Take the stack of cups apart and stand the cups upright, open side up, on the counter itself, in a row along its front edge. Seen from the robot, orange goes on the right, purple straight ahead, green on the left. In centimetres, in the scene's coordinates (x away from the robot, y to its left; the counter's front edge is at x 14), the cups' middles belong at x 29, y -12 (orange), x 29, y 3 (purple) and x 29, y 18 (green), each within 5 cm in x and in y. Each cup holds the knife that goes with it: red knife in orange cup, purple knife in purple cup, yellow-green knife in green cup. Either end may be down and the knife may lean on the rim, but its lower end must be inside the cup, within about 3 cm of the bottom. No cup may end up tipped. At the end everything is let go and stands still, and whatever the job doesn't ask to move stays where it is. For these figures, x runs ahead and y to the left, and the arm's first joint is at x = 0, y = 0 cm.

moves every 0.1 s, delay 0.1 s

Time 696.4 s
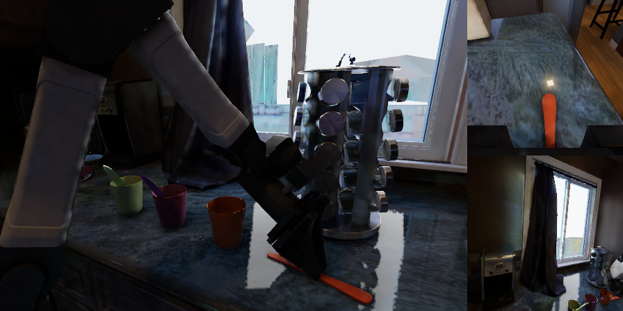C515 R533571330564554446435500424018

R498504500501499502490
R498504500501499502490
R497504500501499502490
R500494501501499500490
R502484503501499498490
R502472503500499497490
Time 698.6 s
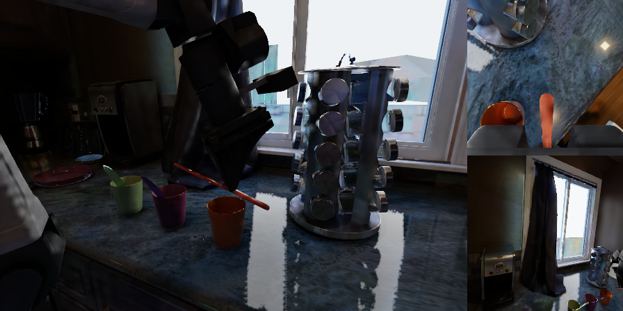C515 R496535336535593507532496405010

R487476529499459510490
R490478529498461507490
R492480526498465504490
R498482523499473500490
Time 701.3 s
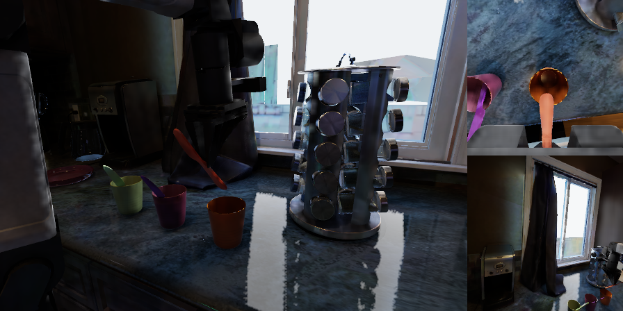C515 R487530346504600508581501442010

R512545511484501511490
R513544511484501511490
R512537508487502507490
R510531505490502505490
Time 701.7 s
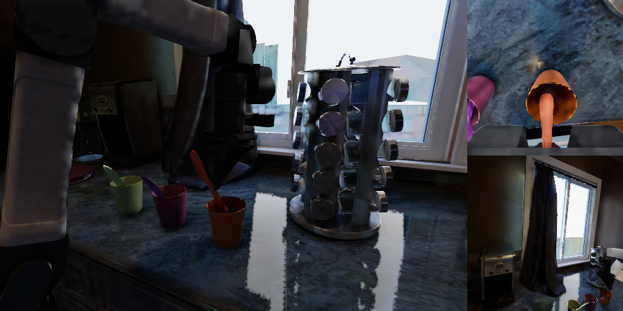C515 R489542349493600495581503442010

R507525503492502503490
R506524503494501503490
R505524502495501502490
R504524501495501502490
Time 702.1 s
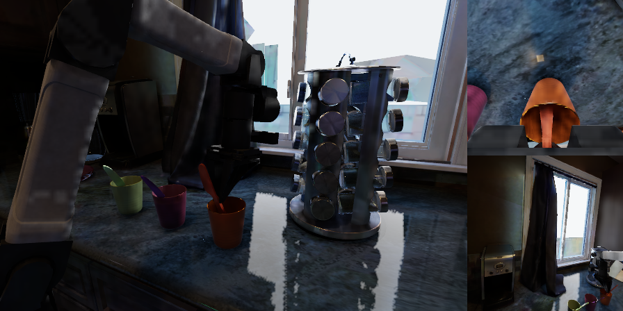C515 R491548351490599490581502441010

R501520498495501503490
R498517495494501504490
R497515494494501504514
R497514494494501504514
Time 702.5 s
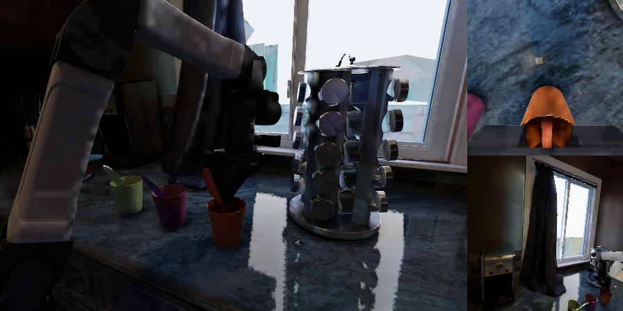C515 R493550352492599490581501441010

R496514494495501504513
R496514494495501504500
R497512495495501504500
R498507497497500502500
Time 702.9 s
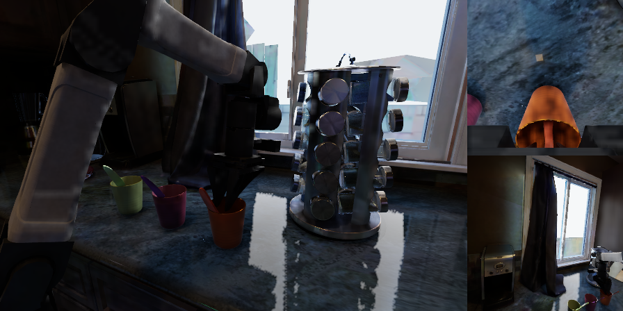C515 R492553351489599487581501441024

R500503498
hold
hold
hold
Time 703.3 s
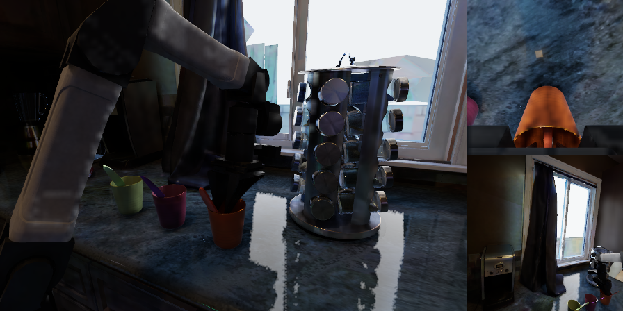C515 R492554351488598485580501441024

hold
R502491503502500498500
R505483505505500496500
R508469509508500493500
R510455511511500491500
R507443511515500489500
R502438510517500488500
R493435508520500486540
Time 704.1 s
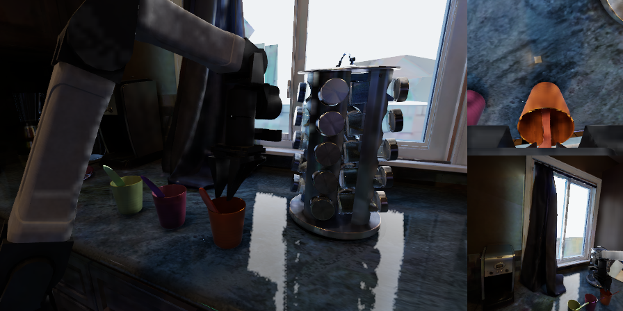C515 R493545352494599490580499441024

R487435507522500485540
R486444507520500487536
R486456507517499490514
R490473507511499495500
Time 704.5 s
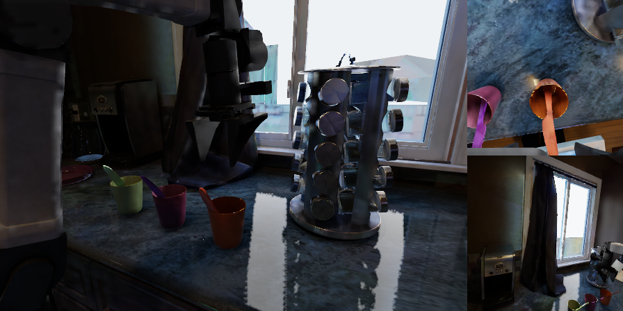C515 R490528352508599508580498440071

R494484506508500498500
R496488506506500499500
R497488505506500499500
R497488505505500498500
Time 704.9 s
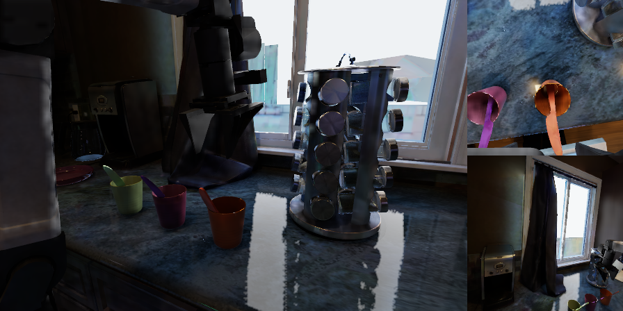C515 R489526353510599511580499441072

R497488505505500498500
R498488504505500498500
R499490503504500498500
R499493501
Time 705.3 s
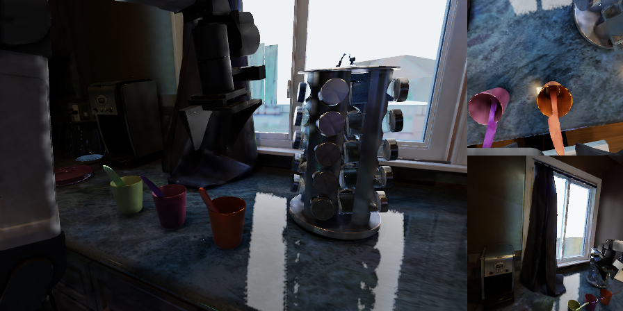C515 R489524354510598514580500440072

R500498500
hold
hold
hold
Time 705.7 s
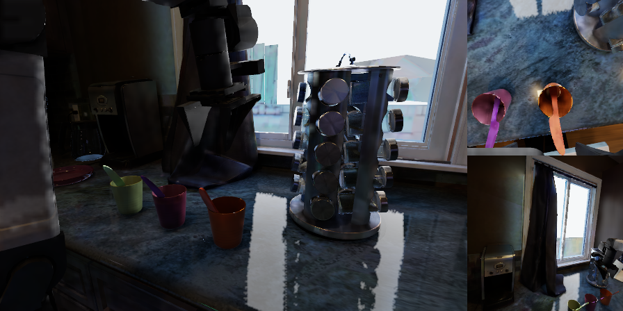C515 R488522354511598516580501440072

hold
hold
hold
hold
